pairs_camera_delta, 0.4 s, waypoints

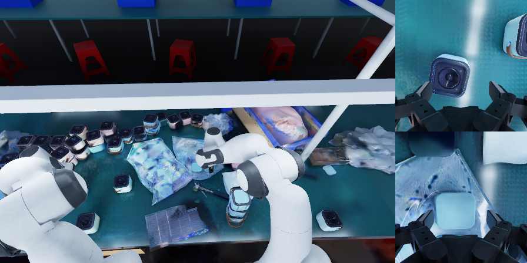R 76 217 1243, -1 67 74, 4 74 -67, 80. L -664 294 1023, -1 65 76, 18 74 -64, 85. Camera 1114, 1 -65 -76

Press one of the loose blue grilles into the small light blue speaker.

R: position x=-1 y=+2 z=+14 rotation rx=+1.5 ry=-0.1 rz=-0.3 grip=+1 | L: position x=+0 y=+0 z=+0 rotation rx=+0.1 ry=+0.0 rz=+0.1
